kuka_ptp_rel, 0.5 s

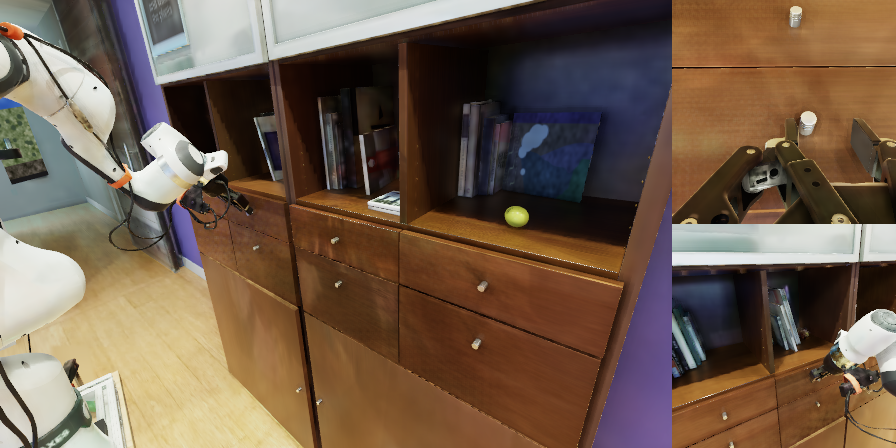R joints -64 -8 97 -133 -36 168 61, 530 365 -59, 62 15 -77, -19 98 4, 45. Camera 177 -605 252, 55 75 -36, 79 -61 -7

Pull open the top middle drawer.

PTP_REL {A1 0.16, A2 -0.02, A3 -0.14, A4 0.04, A5 -0.41, A6 -0.27, A7 0.19}
GRIP(44.5)
